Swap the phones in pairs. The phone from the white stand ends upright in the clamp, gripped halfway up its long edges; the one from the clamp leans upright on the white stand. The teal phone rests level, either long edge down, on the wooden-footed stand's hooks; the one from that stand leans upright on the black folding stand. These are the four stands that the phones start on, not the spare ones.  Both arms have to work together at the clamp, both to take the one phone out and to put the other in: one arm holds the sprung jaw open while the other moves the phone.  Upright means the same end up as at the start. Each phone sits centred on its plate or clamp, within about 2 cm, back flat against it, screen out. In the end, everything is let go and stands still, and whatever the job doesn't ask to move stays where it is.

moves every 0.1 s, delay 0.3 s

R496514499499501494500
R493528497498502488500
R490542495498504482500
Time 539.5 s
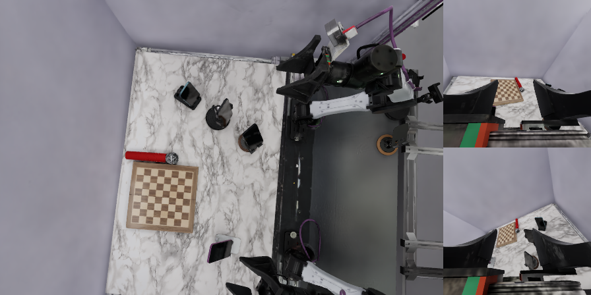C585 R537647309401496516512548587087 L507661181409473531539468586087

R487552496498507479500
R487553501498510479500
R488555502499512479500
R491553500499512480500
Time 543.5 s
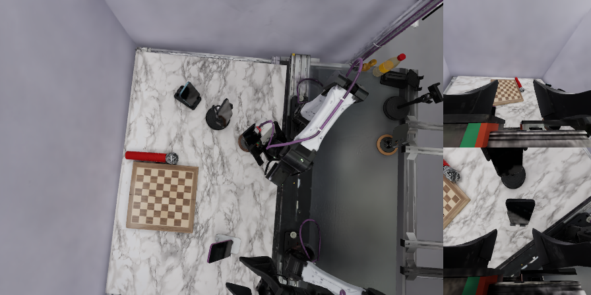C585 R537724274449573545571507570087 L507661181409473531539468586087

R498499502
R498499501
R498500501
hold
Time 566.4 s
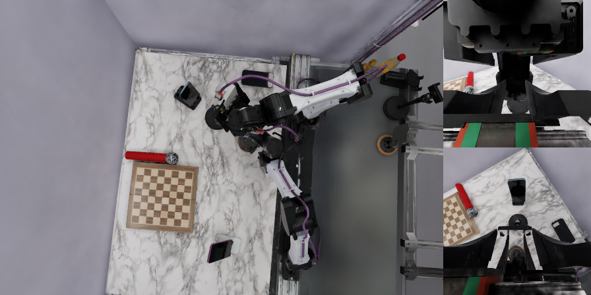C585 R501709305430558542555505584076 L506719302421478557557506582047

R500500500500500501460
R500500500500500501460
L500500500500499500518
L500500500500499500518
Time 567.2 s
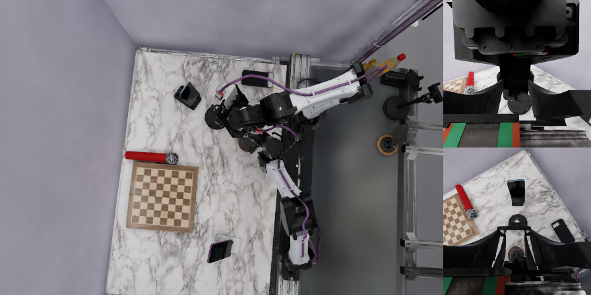C585 R501709305430557543555505583071 L505719302420478556557506582060

R500499499 L501500499500500500507
R499499498 L500500498500500500507
R498499497 L499500497500500500511
R498499497 L499500496500500500511
R497499496 L498500495500500500516
R497499495 L498500494500500500514
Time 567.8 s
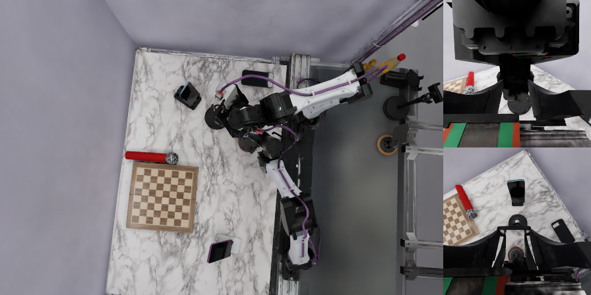C585 R501709305430557543555505583071 L505719302420478556557506582060

R497499495 L498500495500500500517
R497500495 L499501495499501500513
R497500495 L500501496499501500512
R497500494 L501501496499501500509
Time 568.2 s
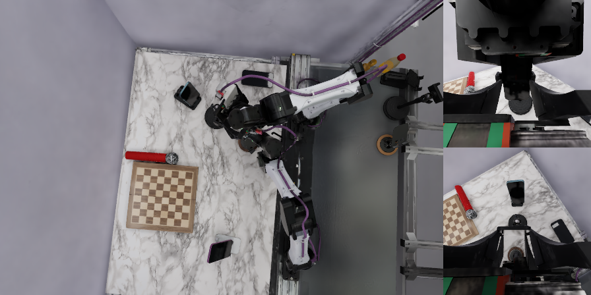C585 R501709306430557544556505583071 L504719301420478556556506583070

R497500494 L501501496500501500508
R497499495 L501501496499501500508
R498497498 L501501496499501500513
R499496501 L501501497499501500513
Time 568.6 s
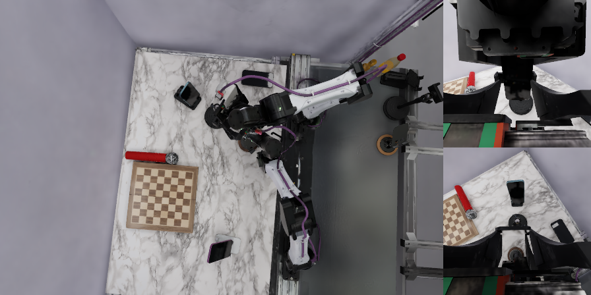C585 R500709305430557543555504583071 L504719301420478556556506583074

R500497501 L501501498499500499511
R500499502 L502501499499500499509
R500499502 L502501499499499499509
L502501500499499499509
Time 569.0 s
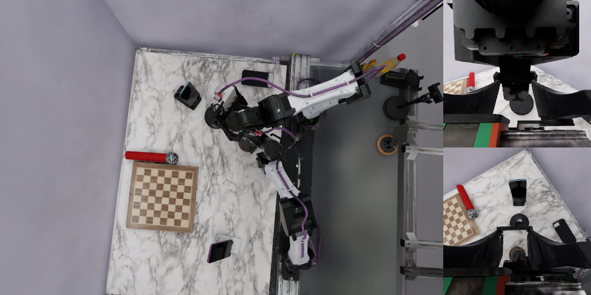C585 R500709304430557543555505583071 L504719300421477556557506582077

L501501500499499499509
L500501500499499500509
L500501500499499500509
L500501500499499500509
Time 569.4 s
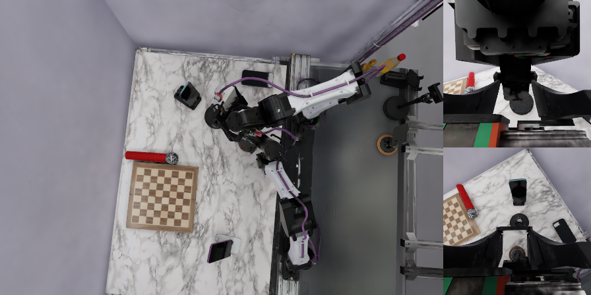C585 R500709304430558543555505583071 L504719300421477557557505582078

L499501499499499500509
R499495501499500498490 L498501499499499500509
R499492502497500497490 L498501499499499500509
R498486503496501496490 L500501500499500500509
R498487505495501494490 L500501500499500500509
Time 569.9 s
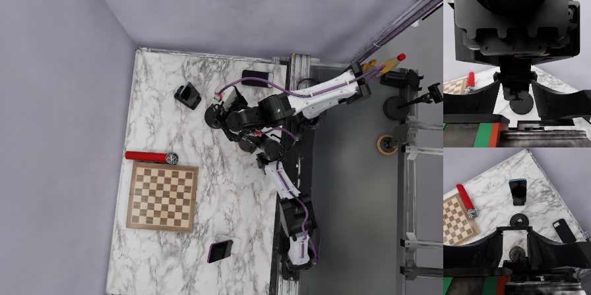C585 R500709304430558543555505583071 L504719300421477557557505582078

R499487505497501493490 L500501500499500500509
R500487505498500494490 L499501500499500500509
R500485505499500494490 L500501500499500500509
R501484506500500495490 L500501500500500500509
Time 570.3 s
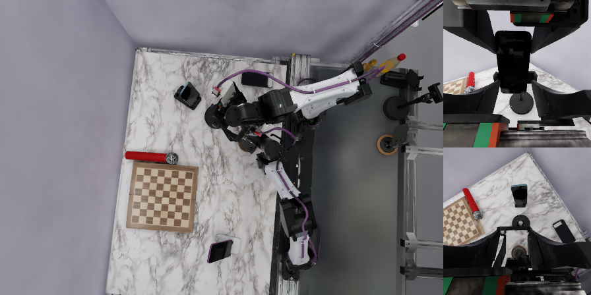C585 R498702305430559541555508583071 L504719300421477557557505582078

R500483507500500494490 L500501500500500500509
R500484506500499494490 L500500500500500500509
R500482506501499494490 L500500500500500500509
R501483506501499494490 L500500500500500500509
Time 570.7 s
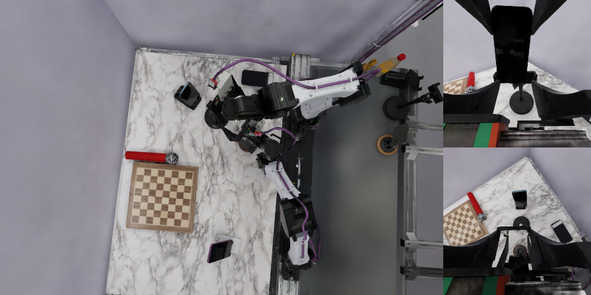C585 R496693306431560540556510582071 L504719300421478557557506582078

R503491505501499494490 L500500500500500500509
R504494505501499493490 L500500500500500500509
R504498504501499493490 L500501500500500500509
R502497503501499494490 L500501500500500500509
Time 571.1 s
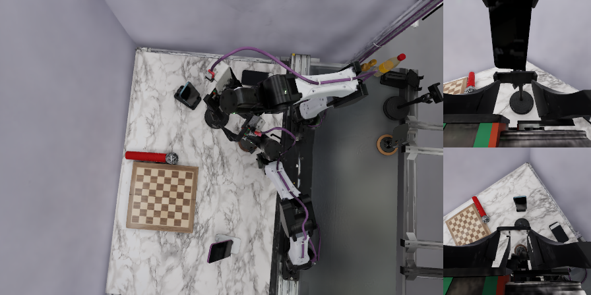C585 R495684308430559540556511582071 L504719300421478557557506582078

R502502502501499495490 L501501501500500500496
R503506502501499494490 L502501502
R502509501501499495490 L502501503500500500493
R501508501501499495490 L502500504
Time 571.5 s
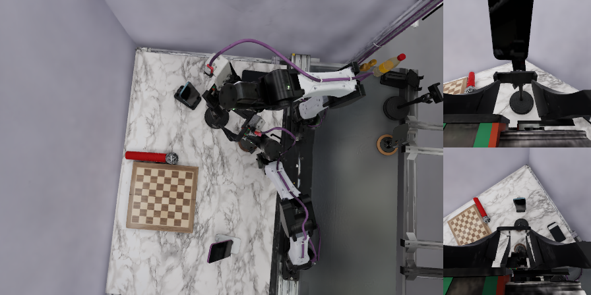C585 R495680308431560540556510582071 L504719300421478557557506582077

R500507501501499496490 L502500505500499500495
R500507501501499496490 L502500506
R500506501500500497490 L501500506500499500493
R500504500 L501500506
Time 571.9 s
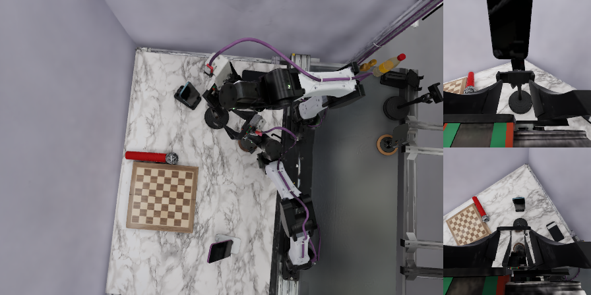C585 R495680309432561540556509582071 L505719301421478557558506581063

L501500506502499501493
L501500506
L501500505503498501494
L500500504503498501500
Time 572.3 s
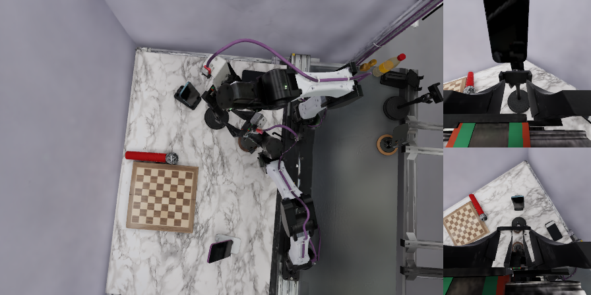C585 R495682309434563540556507583071 L506719302421480558558507581051

L499500503503498501500
L499500503503499501500
L499499504504499501500
L499499504504499501488
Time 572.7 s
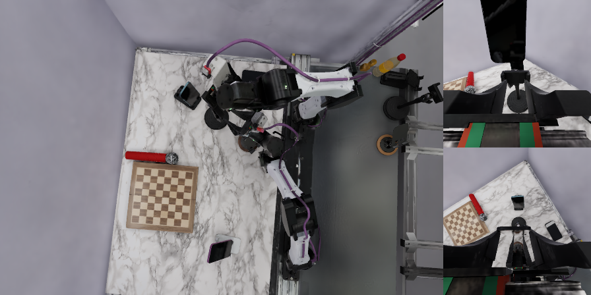C585 R495681309434563540556507583071 L506719302421480558557508582044

L499499503504500501488
L501497503504501501491
L502489503505502502500
L502484502506502502500
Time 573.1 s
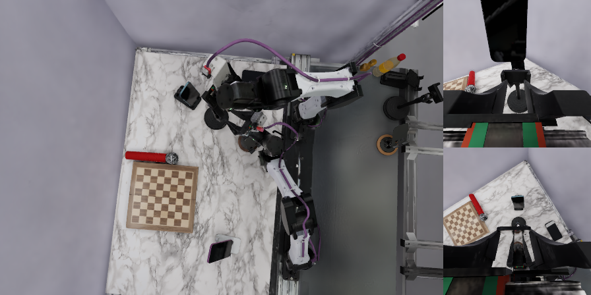C585 R495681309434563540556507583071 L505722302419481556555509583033

L502486502505502501500
L502491502503502501500
L502494502
L502495502
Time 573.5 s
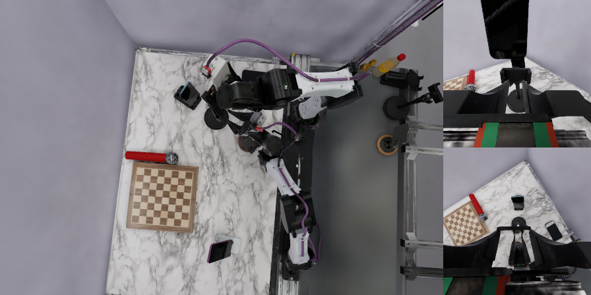C585 R495681309434563540556507583071 L505721303419479555555507583032

L502496502
L501497501
L501497501
L501497500
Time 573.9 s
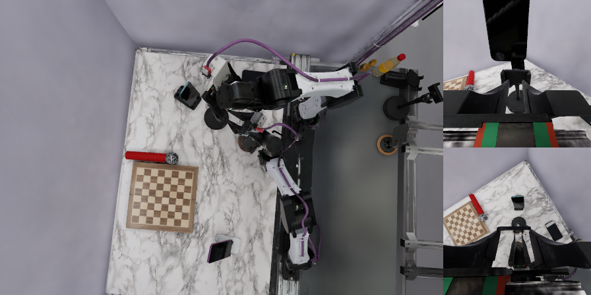C585 R495681309434563540556507582071 L505720303419478555555506583032

L500497500
L500497499
L500497499
L500498499
